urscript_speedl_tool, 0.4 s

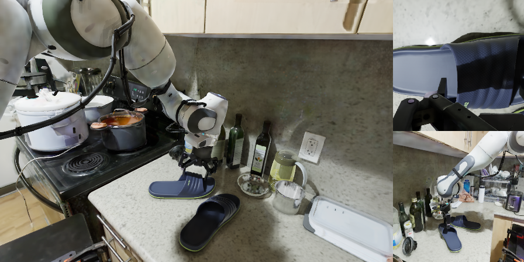R 6 497 649, -22 98 -2, 98 22 2, 87. Camera 559, 1 41 91, 100 -3 0

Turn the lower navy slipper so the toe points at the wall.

speedl(in_tool([0.001, 0.001, 0.000, 0.00, 0.00, -0.01]), a=5)
rq_move(0)
